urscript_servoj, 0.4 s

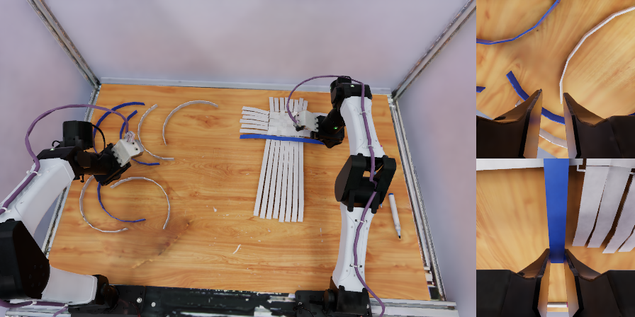R joints -4 150 141 -83 -8 -87, 488 -343 29, -3 15 -99, 99 -11 -4, 14. L joints 7 95 63 -38 15 61, 349 332 70, 34 -22 -91, -81 -57 -16, 24. Camera 49 -48 855, 41 1 -91, 2 -100 0
servoj([-0.0615, 2.6146, 2.4543, -1.4426, -0.1430, -1.5229]) # right
rq_move(214) # right
servoj([0.1190, 1.6645, 1.1018, -0.6655, 0.2605, 1.0672]) # left
rq_move(185) # left

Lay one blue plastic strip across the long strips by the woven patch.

rq_move(255) # right
servoj([0.2070, 1.7244, 1.1635, -0.8345, 0.3011, 1.1161]) # left
rq_move(184) # left
